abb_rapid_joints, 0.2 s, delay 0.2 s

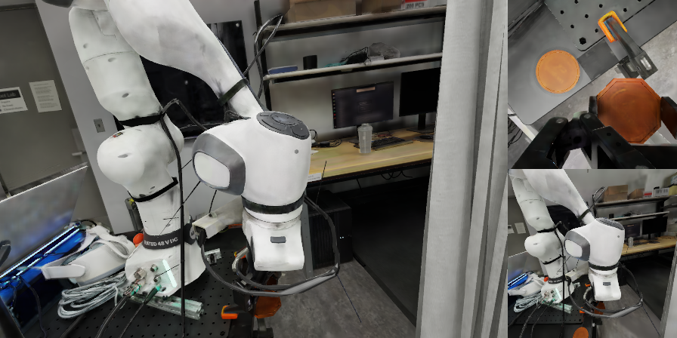R joints 0 -8 -37 -163 -7 141 6, 236 -160 110, -21 17 -96, 58 81 1, 62. Camera 306 -537 478, -12 95 -29, 99 9 -14
MoveAbsJ [0.0,-7.6,-36.8,-163.1,-6.9,141.0,5.8], vmax, fine, tool0;
g_MoveTo 62.0;

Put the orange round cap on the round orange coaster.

MoveAbsJ [-2.0,-2.7,-40.5,-160.0,-4.3,141.9,2.2], vmax, fine, tool0;
g_MoveTo 22.6;
